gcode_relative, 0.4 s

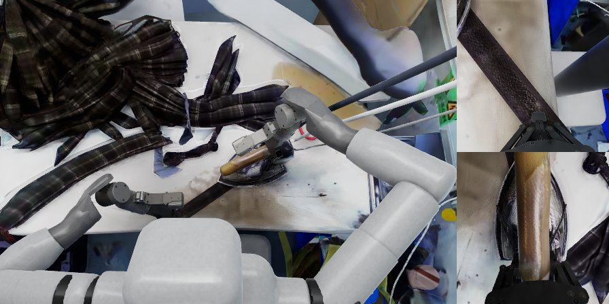R 404 -158 116, -7 16 -98, 89 45 2, 38. L 218 118 14, -10 -60 -80, -99 -1 13, 0. Camera 55 -45 1156, 32 1 -95, 1 -100 0

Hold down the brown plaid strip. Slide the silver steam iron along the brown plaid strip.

T1 G91 G1 X-21.5 Y44.0 Z-1.7 A0.8 B0.3 C3.3 S0.0
